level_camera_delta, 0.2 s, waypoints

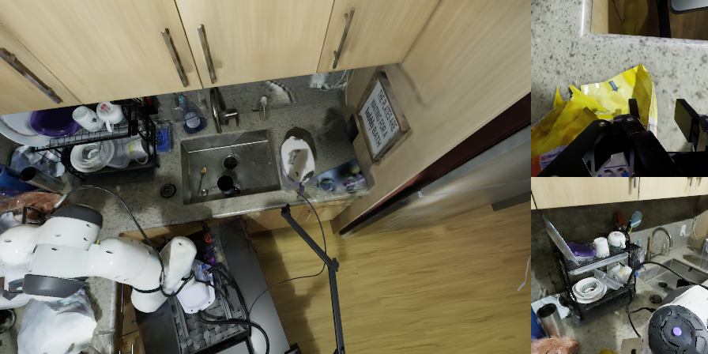R -812 1162 95, 18 97 16, 24 11 -96, 40. Camera 1464, 0 93 37, 100 0 0

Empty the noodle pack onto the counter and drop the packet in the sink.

R488505492503498497501
